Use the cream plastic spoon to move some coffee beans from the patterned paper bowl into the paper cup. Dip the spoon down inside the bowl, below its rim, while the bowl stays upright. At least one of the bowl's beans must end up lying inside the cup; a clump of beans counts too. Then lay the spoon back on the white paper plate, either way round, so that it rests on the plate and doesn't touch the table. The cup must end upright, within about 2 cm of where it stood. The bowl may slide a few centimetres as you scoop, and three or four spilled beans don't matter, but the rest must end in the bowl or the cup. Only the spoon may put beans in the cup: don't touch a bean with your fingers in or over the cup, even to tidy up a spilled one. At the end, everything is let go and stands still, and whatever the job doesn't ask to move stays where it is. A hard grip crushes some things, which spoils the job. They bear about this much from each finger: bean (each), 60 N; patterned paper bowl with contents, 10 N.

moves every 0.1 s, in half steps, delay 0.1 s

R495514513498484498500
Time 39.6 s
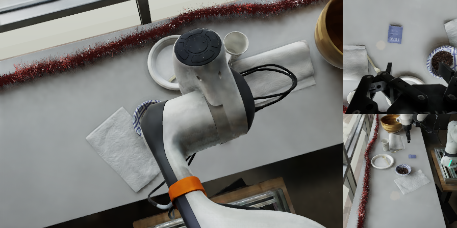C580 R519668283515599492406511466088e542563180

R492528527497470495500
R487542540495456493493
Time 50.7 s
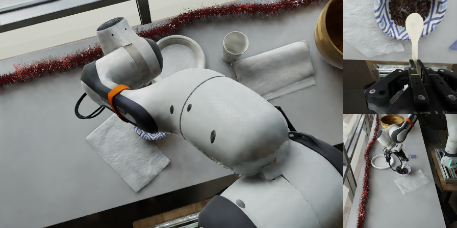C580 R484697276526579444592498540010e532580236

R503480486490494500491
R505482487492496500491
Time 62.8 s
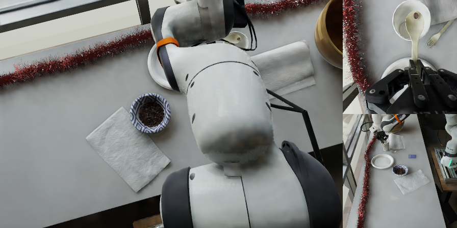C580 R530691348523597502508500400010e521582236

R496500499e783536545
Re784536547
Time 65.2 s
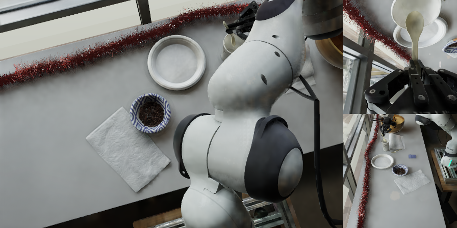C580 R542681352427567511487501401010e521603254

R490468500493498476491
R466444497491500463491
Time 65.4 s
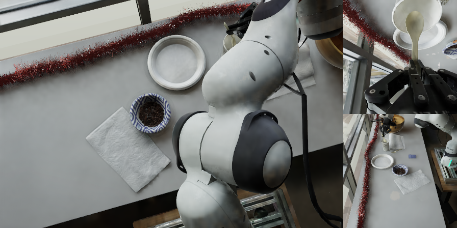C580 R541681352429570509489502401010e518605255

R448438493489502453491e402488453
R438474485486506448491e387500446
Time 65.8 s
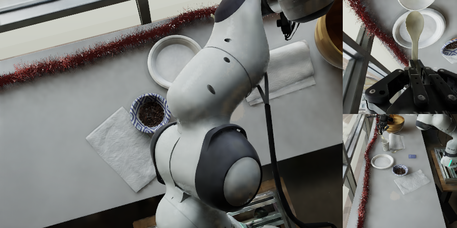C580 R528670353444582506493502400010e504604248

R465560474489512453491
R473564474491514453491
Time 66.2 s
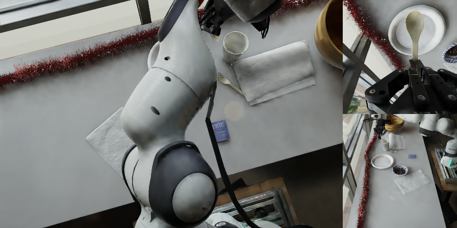C580 R515677351460592503493501400010e491608241

R474558476493512454491
R484554480493512456491
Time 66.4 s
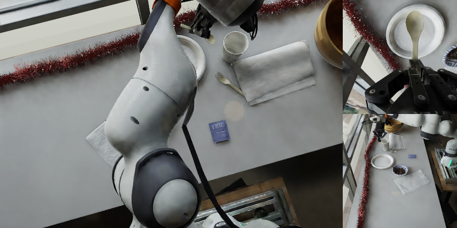C580 R510680349468595502493500400010e486611238

R486562481493512454491
R491570484496514450491
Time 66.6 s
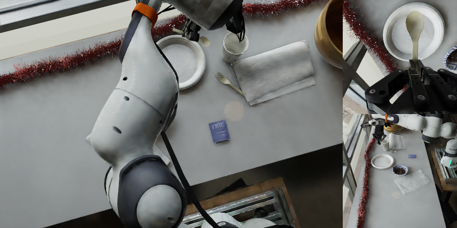C580 R505684348476597501494499400010e481614235

R501566488497514454491
R504576491498512453491e456560474
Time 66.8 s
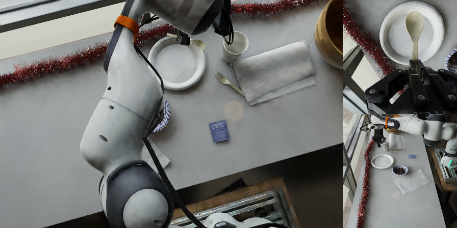C580 R501689347485599500493499400010e477618232

R509582494498512453491
R511584498498512453491
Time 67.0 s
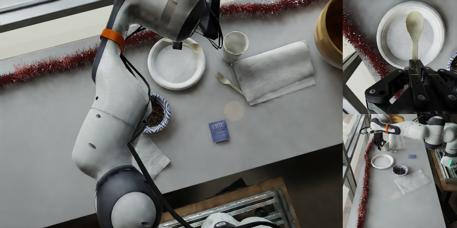C580 R499694345494600499493499400010e474622230

R508590500498512453491
R512588502499510455491
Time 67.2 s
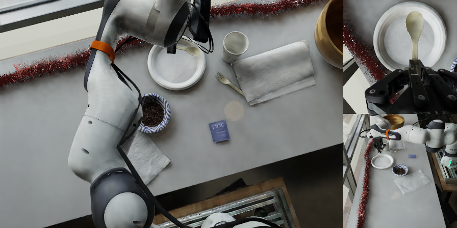C580 R496700344503600498492498400010e472627228

R515580505500510459491
R519568506502510464491
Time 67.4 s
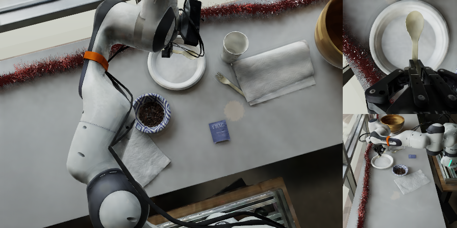C580 R494707344512599497492498400010e470632228

R523552509503510468491
R525540509502510472491e503514507
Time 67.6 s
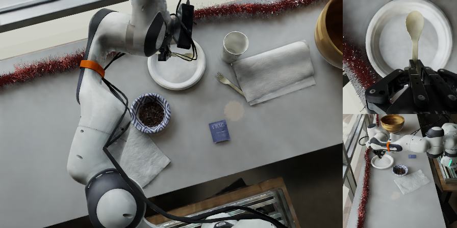C580 R493712343518598496492497400010e469636227

R525530509503510476491e505500507
R523522509504510480491
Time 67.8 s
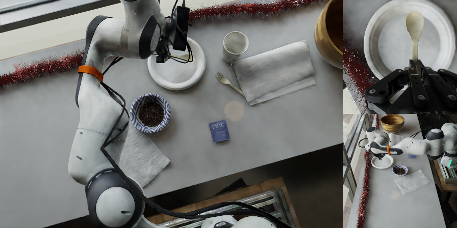C580 R493715343524597496492498400010e469638227

R520516510503510486491
R521512508503508486491
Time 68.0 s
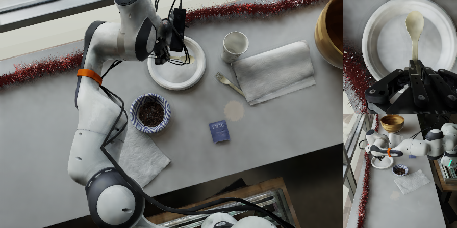C580 R492717343526596496491498400010e469639227

R522512511503508486491
R522516511505508487491e508488512
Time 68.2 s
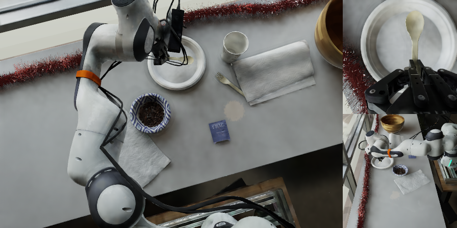C580 R492717343528596495492497400010e469639227

R526514512505510487491e510484512
R526510512504510491491
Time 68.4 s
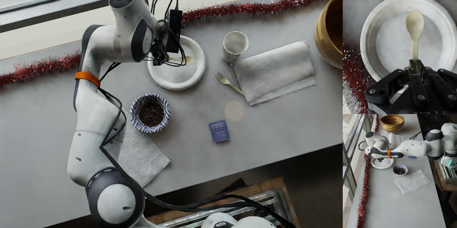C580 R492719343531595496492498400010e469640227

R522502511503510495491
R522494511503508496491
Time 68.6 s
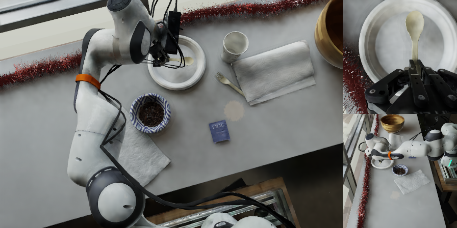C580 R492720343532595496492498400010e469640227

R522492513505508497491
R522492511504510499491
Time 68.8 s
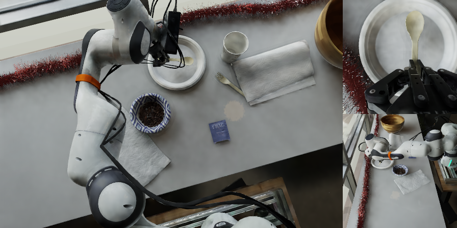C580 R493720344533594496491499400010e469639228

R517494508502508500491
R512496502
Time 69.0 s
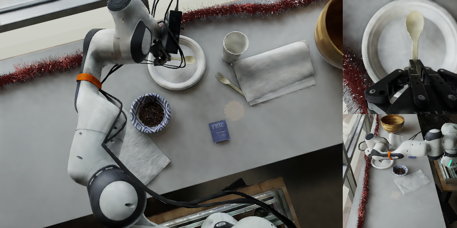C580 R494719344533594496489500401010e470638228

R504498501
hold
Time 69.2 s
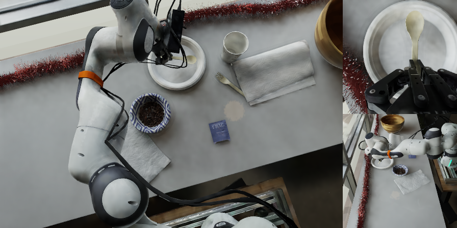C580 R495719345532595496488500401010e470637229

R498502498
R498504498
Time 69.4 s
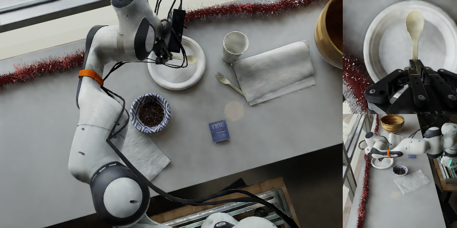C580 R495719344532595495487500401010e471636229

R502504498
hold
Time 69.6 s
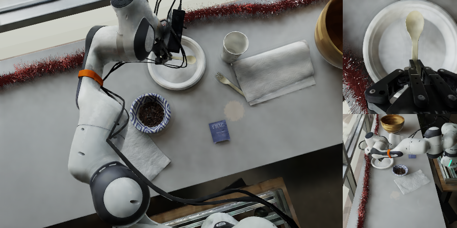C580 R494719344532595495487499401010e471636229

hold
hold
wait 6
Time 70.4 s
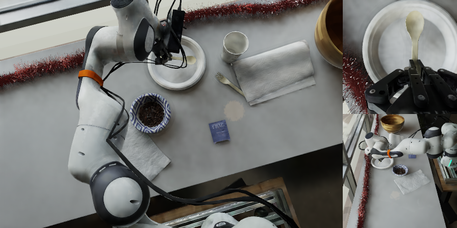C580 R495719344532595495488499401010e470636229

hold
hold
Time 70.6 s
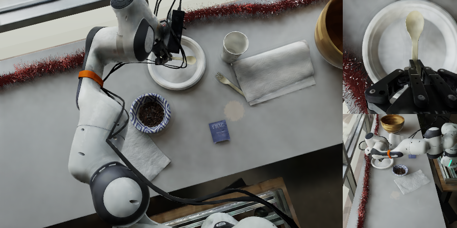C580 R495720344532594496488500401010e470637229

hold
hold
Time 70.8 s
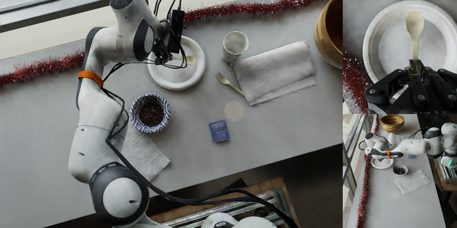C580 R495719344533594496488500401010e470637229

hold
hold
